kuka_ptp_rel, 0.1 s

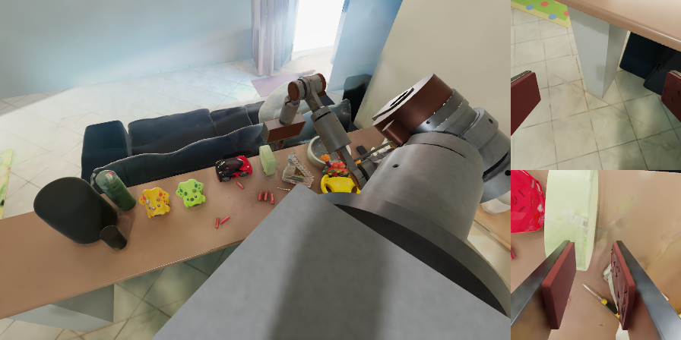R joints 112 -55 -74 -84 28 104 8, 435 -636 157, 19 -3 -98, -43 -90 -6, 23. L joints -80 -89 102 -102 15 46 -18, 546 424 76, 74 0 -68, 1 -100 0, 84. Torso joints 364. Base. Head -49 52. Camera 41 -49 882, 41 -47 -78, -75 -66 0

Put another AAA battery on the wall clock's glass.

R: PTP_REL {A1 0.21, A2 -1.81, A3 -2.29, A4 -1.77, A5 -0.94, A6 -0.85, A7 -0.07}
R: GRIP(24.8)
